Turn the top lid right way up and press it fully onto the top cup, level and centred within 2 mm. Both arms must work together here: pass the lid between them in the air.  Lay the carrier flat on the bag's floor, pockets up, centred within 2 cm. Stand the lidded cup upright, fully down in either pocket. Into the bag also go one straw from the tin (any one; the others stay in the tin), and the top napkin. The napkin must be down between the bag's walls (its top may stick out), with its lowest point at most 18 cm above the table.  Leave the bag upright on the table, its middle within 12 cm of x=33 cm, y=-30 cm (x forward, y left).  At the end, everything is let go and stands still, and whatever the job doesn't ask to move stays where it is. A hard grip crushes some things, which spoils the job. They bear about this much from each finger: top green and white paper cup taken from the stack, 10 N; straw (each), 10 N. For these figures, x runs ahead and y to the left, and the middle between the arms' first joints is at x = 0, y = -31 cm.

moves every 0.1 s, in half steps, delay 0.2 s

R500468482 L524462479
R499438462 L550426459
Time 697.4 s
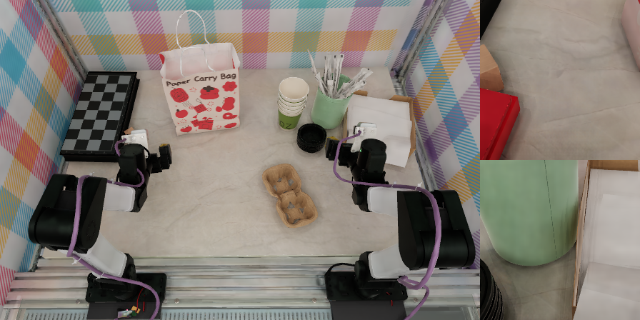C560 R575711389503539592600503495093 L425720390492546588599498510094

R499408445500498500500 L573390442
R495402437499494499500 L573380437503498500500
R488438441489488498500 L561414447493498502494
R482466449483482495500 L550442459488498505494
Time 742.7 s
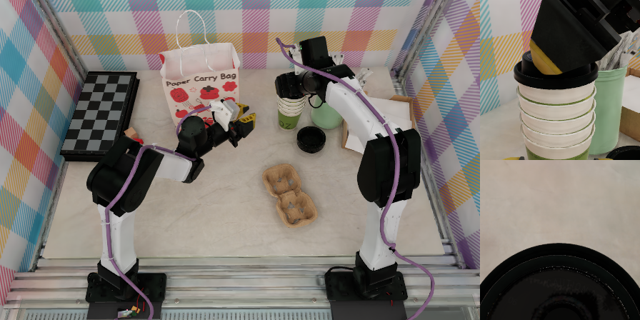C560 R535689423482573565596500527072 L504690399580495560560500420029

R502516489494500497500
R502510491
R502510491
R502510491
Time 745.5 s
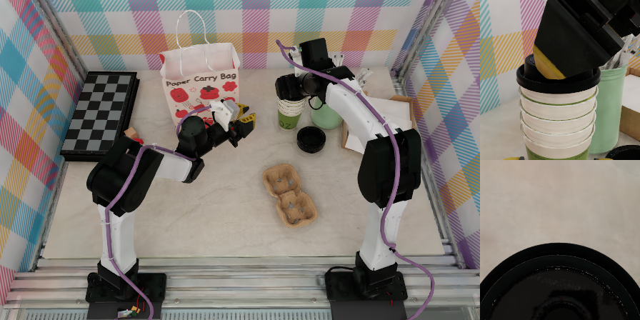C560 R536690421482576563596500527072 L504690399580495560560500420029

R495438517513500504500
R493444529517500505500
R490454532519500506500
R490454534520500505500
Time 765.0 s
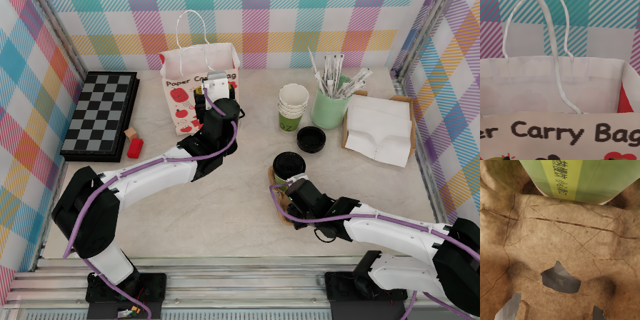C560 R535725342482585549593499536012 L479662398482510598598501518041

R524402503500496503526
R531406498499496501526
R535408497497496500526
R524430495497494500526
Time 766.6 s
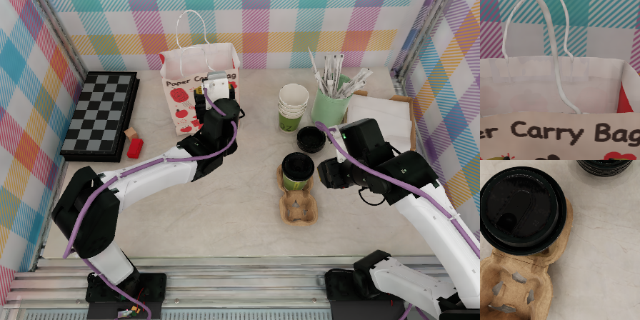C560 R553675348485584552595498530039 L479662398482510598598501518041

R518438489497490503500
R521436486496490502500
R524420492497492503500
R514434491500492503500
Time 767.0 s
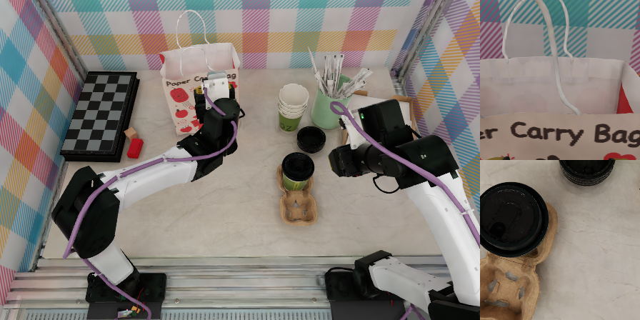C560 R557666349485584552595498530039 L479662398482510598598501518041

R511448485497490503500
R510458482497490503500
R511456488499492504500
R505460488499492504500
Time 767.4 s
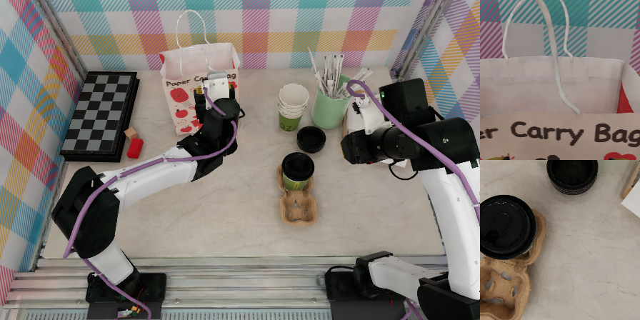C560 R560656350485584552595498530039 L479662398482510598598501518041

R501466487499492504500
R499472489499492504500
R499476489500492506500
R500476492502494504500
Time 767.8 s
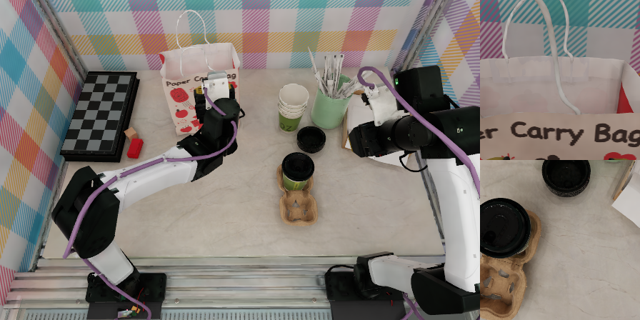C560 R562652350485584552595498530039 L479662398482510598598501518041

R500474492502494504500
R498474493502494504500
R498478493502494504500
R495486490502494504500
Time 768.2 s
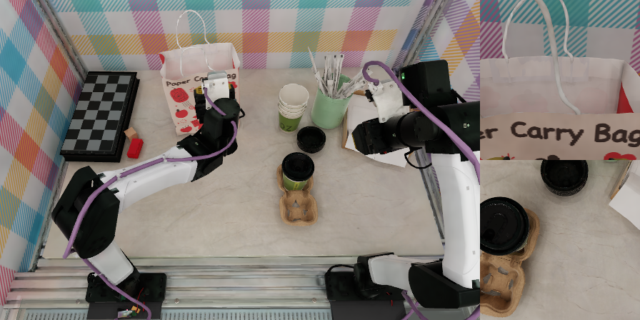C560 R563649350485584552595498530039 L479662398482510598598501518041

R494490492503494506500
R493490493503494506500
R493490493503494506500
R493490493503494506500
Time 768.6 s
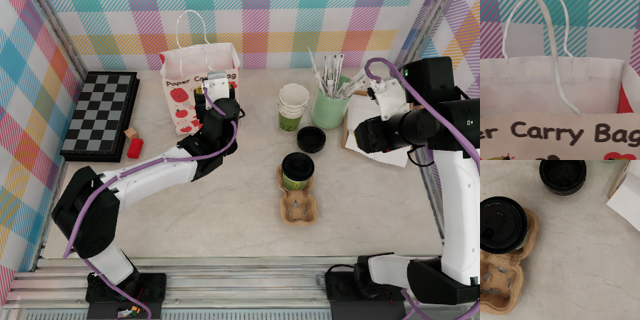C560 R564648350485585551595498531039 L479662398482510598598501518041

R494490495503496506500
R496490496
R497492494
R498494496
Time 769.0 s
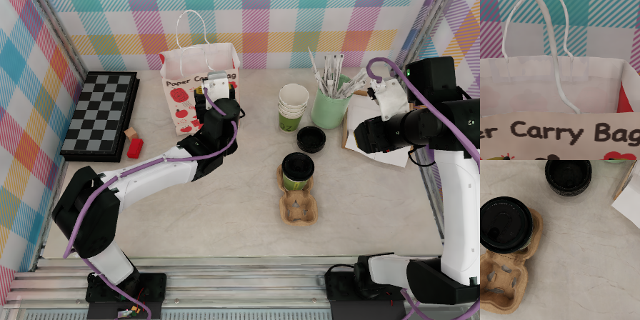C560 R563648349483584551595500533039 L479662398482510598598501518041

R500496497
R503496497
R503498497
hold
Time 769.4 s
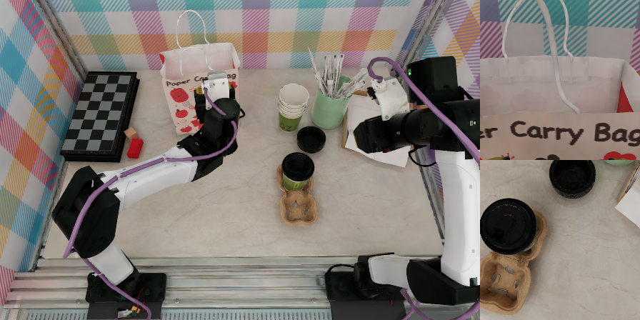C560 R562647349482584551594500533039 L479662398482510598598501518041

hold
hold
hold
hold
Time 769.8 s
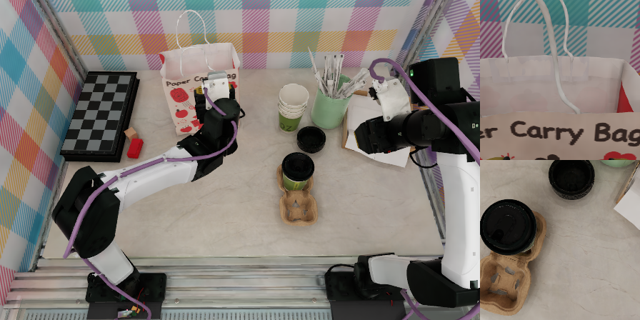C560 R563647349482583552594500533039 L479662398482510598598501518041

R487528496499504499495 L495500514501498499495
R475556491499508499495 L492498530503498494495
R466576490499514499500 L488498543504498493500
R475556504506518500500 L488496537504498493500
R478550515508524500494 L489492536505500488500
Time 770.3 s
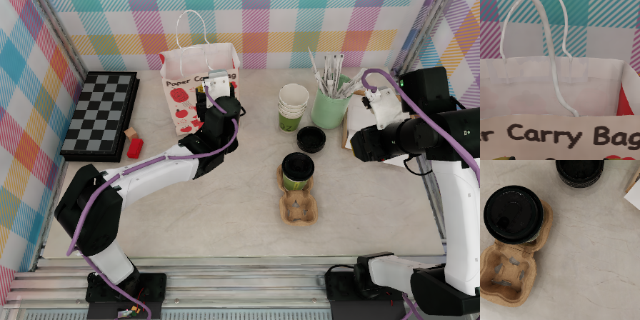C560 R558657343481586547594502535035 L478663402481510598598501519036

R477554520511526499494 L492486539506502487500
R470568513508526500500 L490486544508500485500
R478552515510526501500 L491488537508500485500
R478550518513528501494 L493492534506500487494
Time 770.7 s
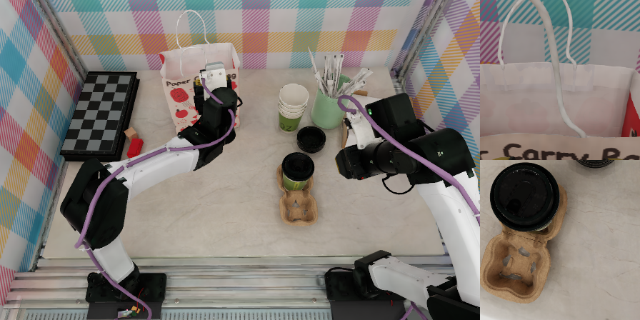C560 R553666341484587546595501531030 L477663408481510598598499519036

R475554518513528501494 L496490534508502488494
R468568512511526499500 L492486539508500488500
R475552515510526501500 L492488533508500488500
R475552515511528502494 L493488529507500490500
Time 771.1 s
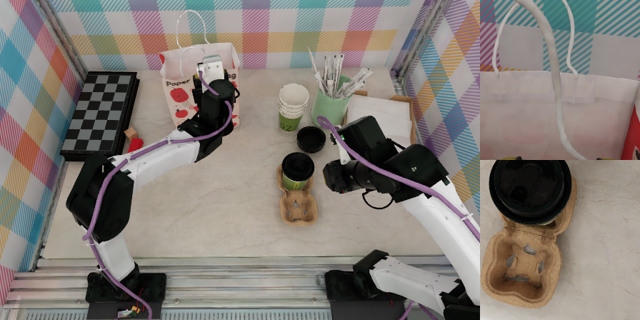C560 R549677340487588547597500526024 L476663413481510598598496519031

R474554514514528502494 L494490527508502491500
R466572507513526501495 L493490532507500493500
R475556510511524502500 L492492527507500493500
R477554514513526504495 L493490529507500493500
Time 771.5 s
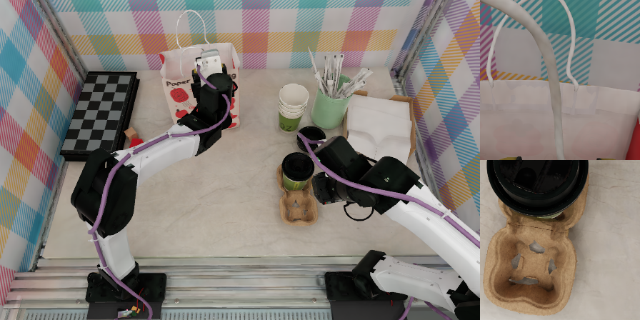C560 R544688338491588547598499520018 L475664417481510598598495519031

R474560514513526504495 L493490529507500493500
R468578509511524499500 L492488533507500493500
R478558512510520498500 L494492524505500494500
R484558518511518499500 L495492514504500496500
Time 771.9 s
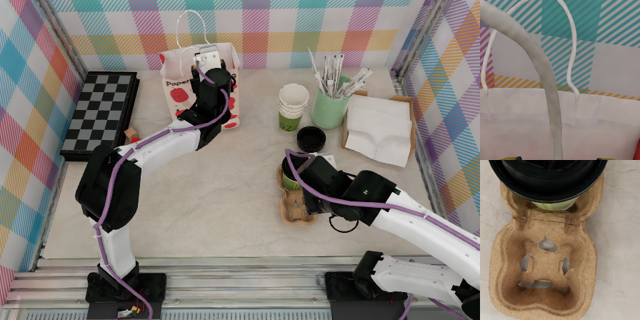C560 R540698336493587548599500513013 L474663421481510598598494519031

R490558520513516501500 L497492506504500496500
R492564517511514499500 L497492506504500496500
R494550516510510498500 L496494504
R492540517511508499500 L496494504
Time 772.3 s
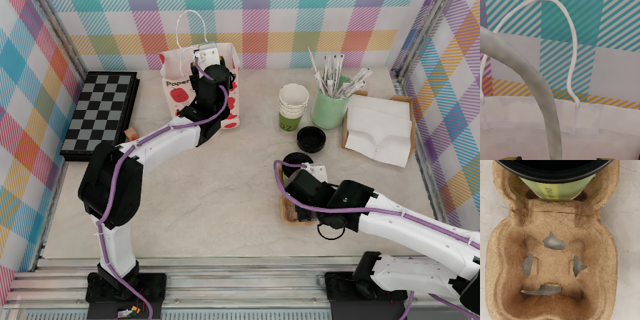C560 R538708336496588548600500508013 L474663423481510598598493519031

R495534517511508499500 L496496504
R499536516510506498500 L497496503
R501534514508506497500 L499494501
R502530513508506497500 L500494500
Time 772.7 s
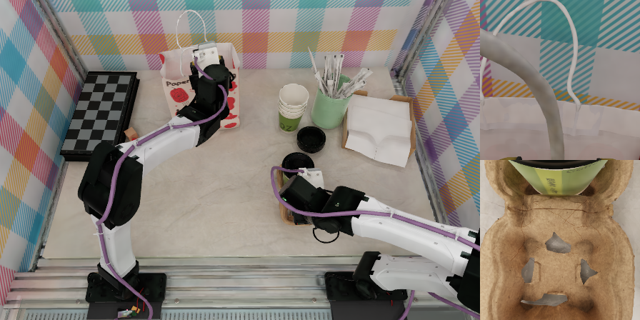C560 R537713337495587549600501507013 L474663423481510598598493519031

R502528513508506494500 L500494500
R505528512508506494500
R506528511508506494500
R509524511508506494500
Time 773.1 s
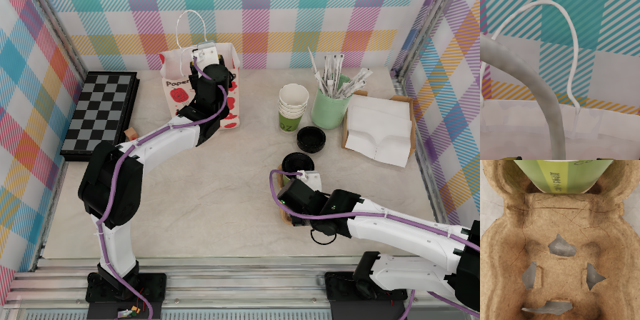C560 R536716338495587549600502507013 L474663423482509598598491519031

R509518511508506494500
R509514511507506493500
R510512509507506493500
R512512508507506493500
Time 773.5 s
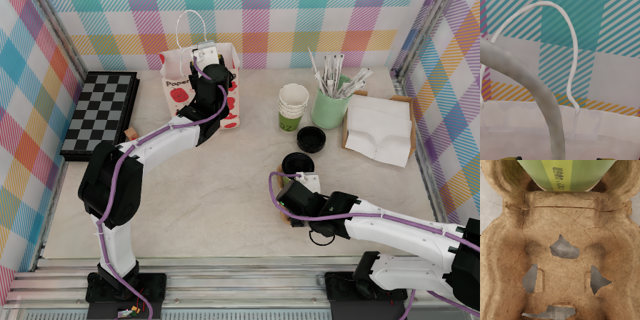C560 R535718338494586550600503507013 L474663423482508598598491519031

R513510506507506493500
R513510506507506493500
R512510505504506493500
R507506504504504496500
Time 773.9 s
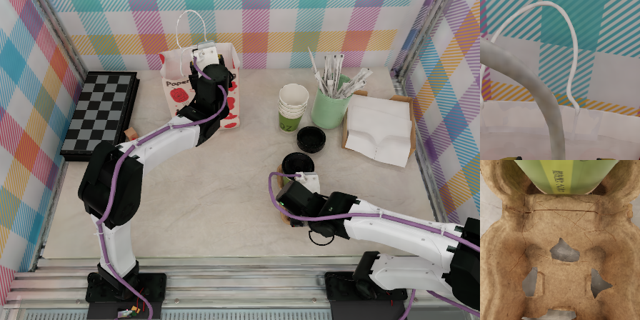C560 R536719339496586551600501506013 L474663423482508598598491519031

hold
hold
hold
hold
